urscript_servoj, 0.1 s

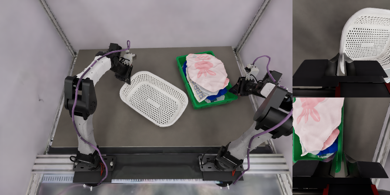R joints -35 105 63 -16 -43 -28, 384 -441 59, 70 35 -62, 22 -93 -28, 23. L joints -12 121 100 -48 21 14, 437 153 83, 23 -42 -88, -55 -80 24, 12. Camera -110 18 860, 49 3 -87, 0 -100 -4
servoj([-0.6082, 1.8345, 1.0938, -0.2727, -0.7562, -0.4817]) # right
rq_move(188) # right
servoj([-0.2166, 2.1164, 1.7529, -0.8454, 0.3691, 0.2522]) # left
rq_move(220) # left

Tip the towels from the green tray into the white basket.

servoj([-0.5944, 1.8665, 1.0802, -0.2600, -0.7236, -0.4726]) # right
rq_move(255) # right
servoj([-0.1829, 2.1029, 1.7805, -0.9227, 0.3719, 0.2774]) # left
rq_move(255) # left
